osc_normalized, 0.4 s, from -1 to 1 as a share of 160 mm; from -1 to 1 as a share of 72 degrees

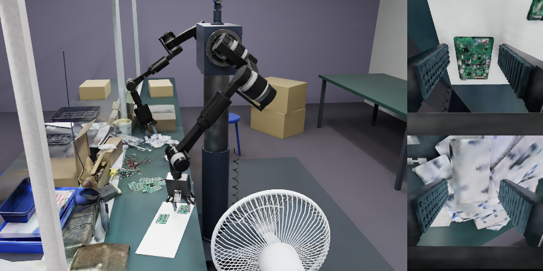R 401 -426 53, -35 7 -94, -69 -70 20, 57. L 277 469 23, -11 -34 -93, 95 -30 0, 54. Base. Camera 371 1841 865, -13 -93 -34, -99 14 0

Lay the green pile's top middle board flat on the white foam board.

[0.000, 0.000, 0.000, 0.000, 0.000, 0.000, -0.38, 0.127, -0.212, 0.270, 0.048, 0.006, 0.042, -0.32, 0.000, 0.000, 0.002]
